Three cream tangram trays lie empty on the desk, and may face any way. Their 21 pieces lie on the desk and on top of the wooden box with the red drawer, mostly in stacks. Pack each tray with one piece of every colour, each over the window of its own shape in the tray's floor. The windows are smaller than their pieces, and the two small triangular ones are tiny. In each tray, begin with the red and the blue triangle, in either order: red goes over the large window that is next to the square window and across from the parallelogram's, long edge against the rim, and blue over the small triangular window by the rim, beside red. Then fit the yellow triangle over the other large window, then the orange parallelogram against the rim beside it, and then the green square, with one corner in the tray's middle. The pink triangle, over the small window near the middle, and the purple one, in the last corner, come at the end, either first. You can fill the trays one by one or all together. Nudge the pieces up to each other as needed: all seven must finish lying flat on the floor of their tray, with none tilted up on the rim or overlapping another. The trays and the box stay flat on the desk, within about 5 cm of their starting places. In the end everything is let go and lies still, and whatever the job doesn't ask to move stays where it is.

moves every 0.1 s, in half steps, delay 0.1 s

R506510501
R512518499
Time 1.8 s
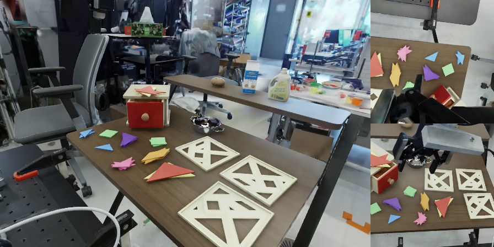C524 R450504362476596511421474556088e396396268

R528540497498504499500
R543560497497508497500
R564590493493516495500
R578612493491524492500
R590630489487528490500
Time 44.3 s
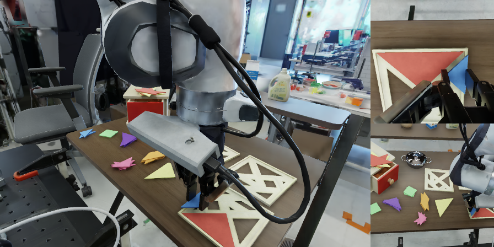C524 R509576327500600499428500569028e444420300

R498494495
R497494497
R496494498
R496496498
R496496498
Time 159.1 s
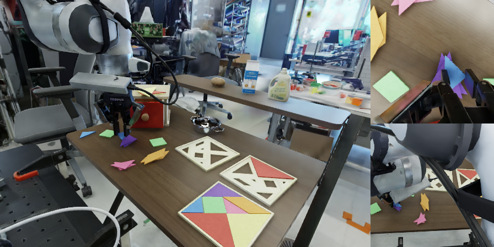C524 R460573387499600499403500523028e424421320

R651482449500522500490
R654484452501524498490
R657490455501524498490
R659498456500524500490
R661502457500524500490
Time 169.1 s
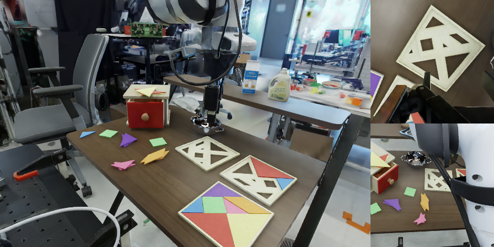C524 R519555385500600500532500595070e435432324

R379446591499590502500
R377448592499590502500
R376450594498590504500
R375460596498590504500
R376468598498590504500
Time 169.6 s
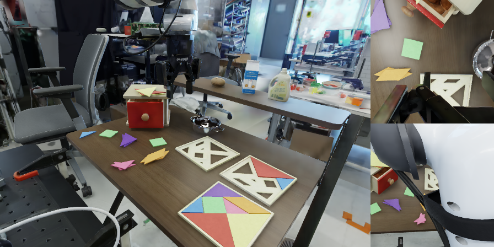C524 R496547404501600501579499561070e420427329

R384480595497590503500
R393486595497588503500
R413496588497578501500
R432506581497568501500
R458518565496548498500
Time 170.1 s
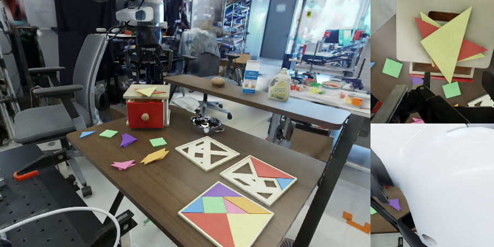C524 R473543419500600502599500510070e408427332

R476526550496534498500
R493530536496520498500
R501534529497510501500
R507530525
R507526525
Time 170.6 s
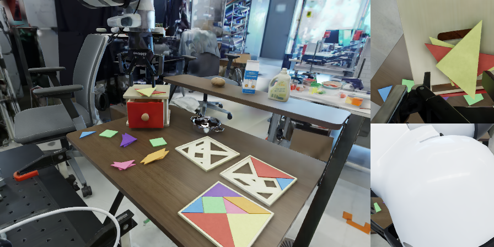C524 R467548424500600500600500491070e405431335

R508520527
R507516529
R509510530
R509506530
R509504530
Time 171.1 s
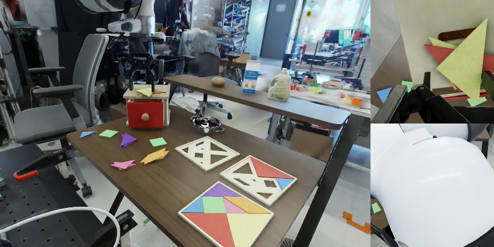C524 R467551423499600499600501491070e405432337

R509504528
R509504528
R508504526
R506500522
R502496514
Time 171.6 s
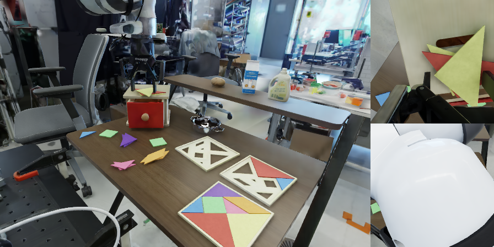C524 R468552426500600500600500490070e405434338

R499494506
R497494501
R497494497
R498496495
R498498495
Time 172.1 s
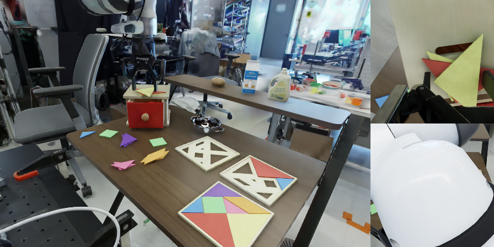C524 R469552428500600500600500491070e406436339

R497498497
R497498497
R497498497
R497498497
R497498497
R497498497
R497498497
R497498497
R497498497
R497498497
R497498497
R497498497
R497498497500500500460
R499500497500500500460
R498500499500500500460
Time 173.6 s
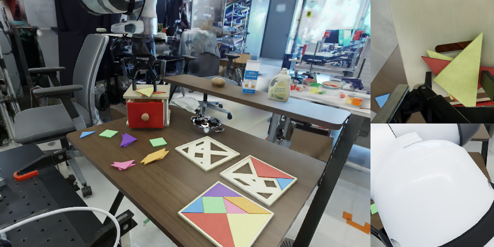C524 R469551427500600500600500491063e406435339

R500502500500500500460
R499502502500500500460
R499502502501500498460
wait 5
R501490503
R502480501
R516462488501486498490
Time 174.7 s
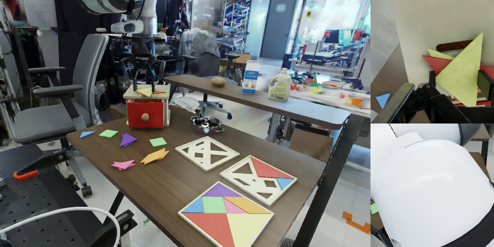C524 R468551427499600500600501491058e406435338

R532448472499470497490
R563452440498444499490
R591462413498424499490
R612484390497412501490
R620502380499406502490
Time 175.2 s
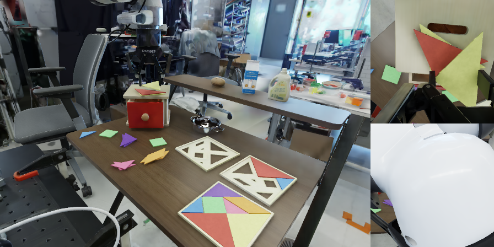C524 R476545420500600500598500520058e409430334

R619522384500404500490
R614534389500402500490
R608544393501400498490
R609550395501400498490
R611552396501400498490
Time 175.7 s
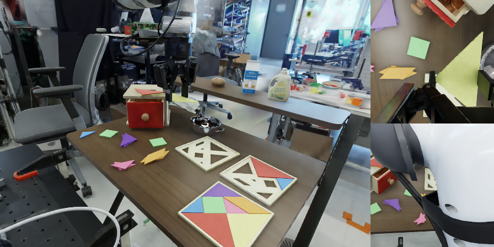C524 R498550398499600500568501573058e422427328

R614552395501400498490
R618554397501400498490
R620558396499400497490
R624564397499400497490
R626570398497400497490
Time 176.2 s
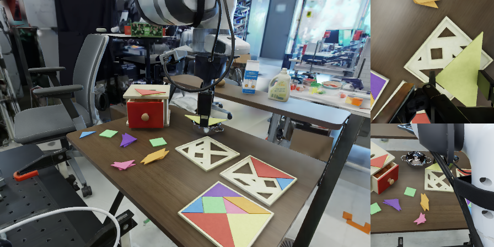C524 R517558377498600501511499599058e436429321

R620570411499400497490
R616568424499400497490
R599564443499412497490
R587562457499424497490
R565556476499444497490
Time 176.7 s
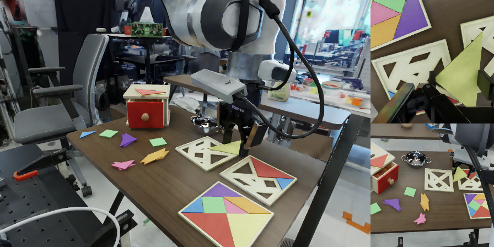C524 R534568359498600501451498587058e449434314

R550550491497460497490
R539544500498476495490
R533540504498488495490
R531536503497494497490
R531532498
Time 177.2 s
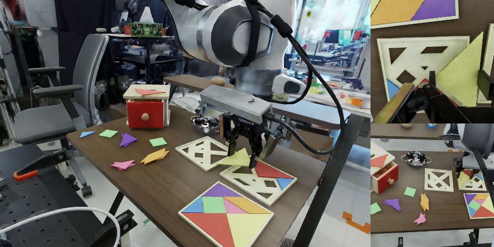C524 R537573358498600501434498575058e453439312

R533526495
R531522494
R531520494
R531520494
R531520494
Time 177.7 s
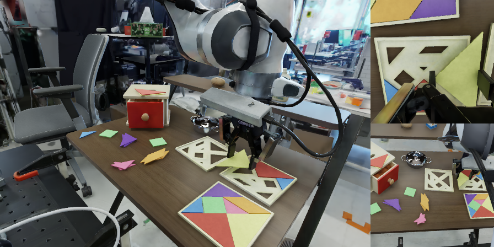C524 R537575358498600500434499575058e454440313

R528518495
R521512498
R513504501
R505498502
R501494503
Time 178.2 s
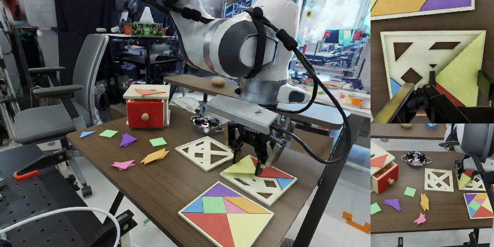C524 R541578357500600499433500574058e456444313

R497494501
R494494499
R493496497
R493496497
R493496497
R493496497
R493496497
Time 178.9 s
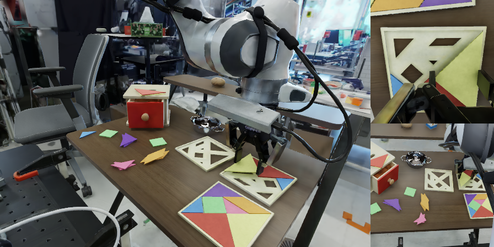C524 R542578358500600500433500574058e456444313

R495496498
R495496498
R496496498
R496496498
R496496498
R496496498
R496498498
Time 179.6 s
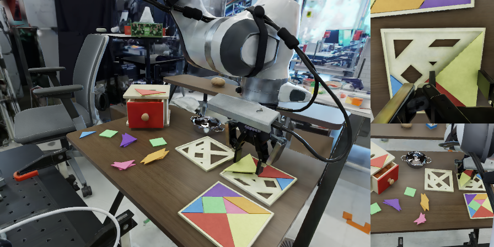C524 R541577358499600499433500574058e456444313

R496500498
R496500498
hold
hold
hold
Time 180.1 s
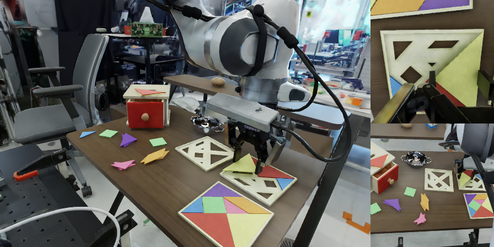C524 R541577357499600499433500575058e455444313

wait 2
R504506502501502498490
R505512502501506498490
R505514502
R507516503
R507514503
R509514504
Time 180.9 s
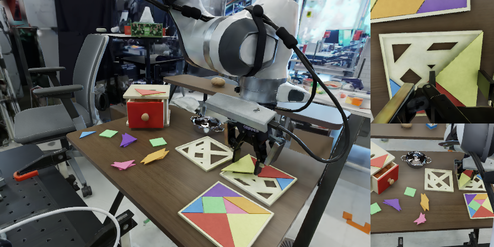C524 R540577357499600499435500576058e455444313

R509514504
R508512506
R508512506
R508512506
R511512505
R509510504
R509506504
R508502506
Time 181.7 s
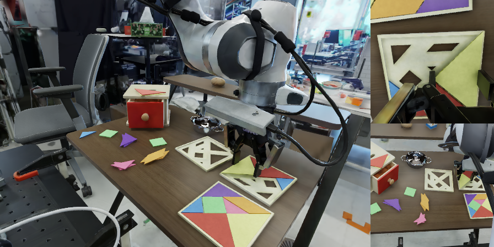C524 R540579357500600499435500576058e456444313

R506498507
R506498507
R503500503
hold
hold
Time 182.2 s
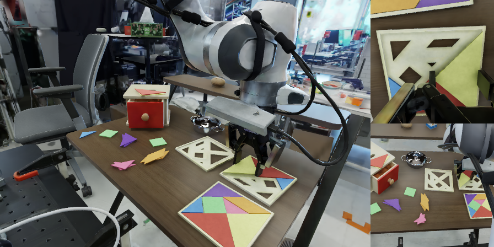C524 R542579358500600500435500576058e456445313

hold
hold
hold
hold
R496498498
R496498498
R496498498
R496498498
R496498498
R496498498
R496498498
R496498498
R498498499
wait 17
R498500499500502500514
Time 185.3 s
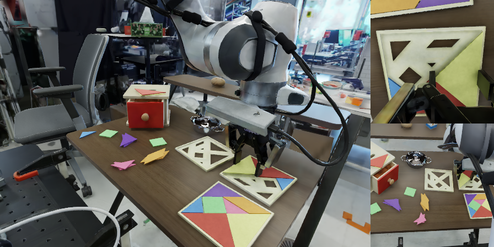C524 R541579358500600500435500576058e456445313

R498500499500502500507
R498500499500500500507
hold
hold
hold
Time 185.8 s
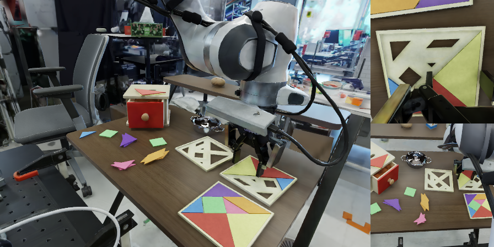C524 R541579358500600500436500576065e456445313

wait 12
R500494500
R502488501
R502486501
R500486500
R499480497
R499472497
R508468486499486502460
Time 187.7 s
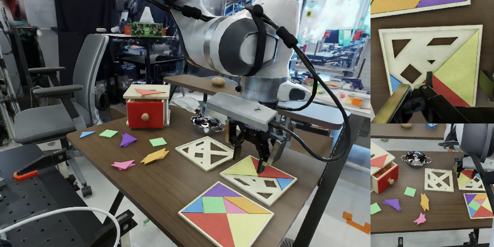C524 R542576358500600500436500577065e455443313

R519466478499472502460
R536474457497446501460
R554484443497428501460
R560500439499416502460
R564510445501410503467
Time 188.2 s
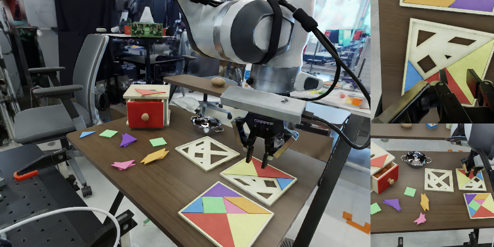C524 R546571352500600499417501556028e456441309

R555524463502418501476
R547536482502428501486
R535540500502448501500
R528542510502462501500
R524538515502478501500
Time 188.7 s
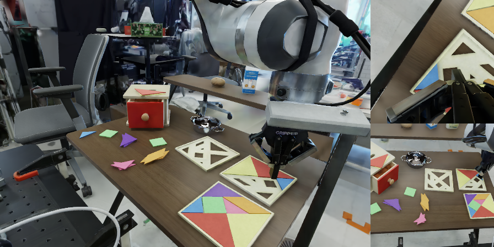C524 R551573344499600499401499513000e461442302

R525536513501488498500
R526532511501494498500
R526530509
R526524509
R526520509
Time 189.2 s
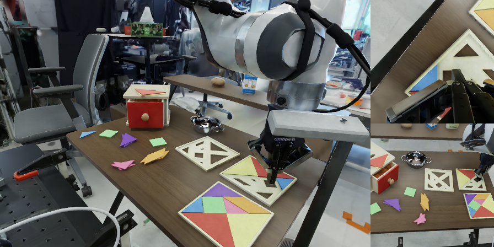C524 R551576344499600498400499506000e462445303

R526518509
R526516509
R526516509
R525516509
R521510507
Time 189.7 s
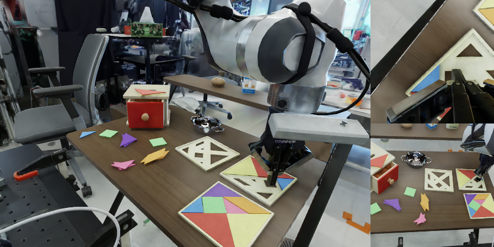C524 R552578345499600498400499505000e463447303

R515504505
R509496504
R503496503
R497496501
R496496500
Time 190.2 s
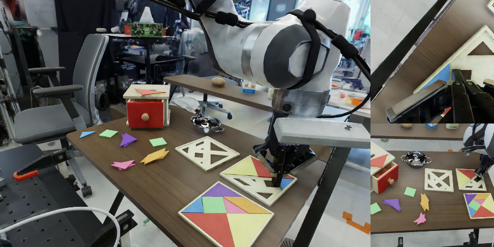C524 R555579346500600500400500506000e464449302

R495498498
R495498498
R495498498
R495498498
R495498498
R495498498
R495498498
R495498498
R495498498
R496498498
R496496498
R496496498
R498496499
R499496497
R499496497
R499496497
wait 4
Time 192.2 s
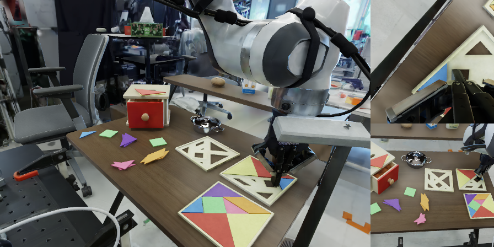C524 R554578345500600499400500505000e464449302

hold
R504502500
R508500501
R512500503
R514500504
R515500505
R517500505
R517502505
R515502506
R513504506
R510504507
R510498507
R510492507
R511490509500500500540
R510486511500500500540
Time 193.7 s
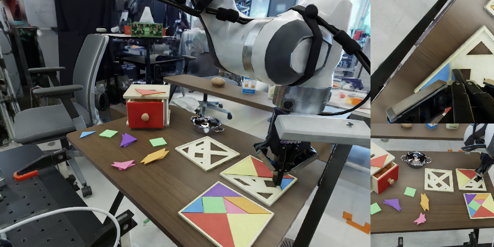C524 R555578345500600499400500506001e464449302

R511484514500500500540
R511482516500500500537
R511484516500500500528
R510486513500500500519
R509490510500500500510
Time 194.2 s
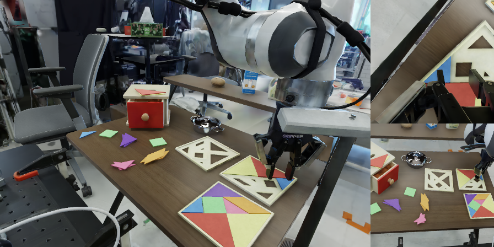C524 R556575347500600499400500506044e464448302

R507492510
R506496507
R506498507
R506498507
R506498507
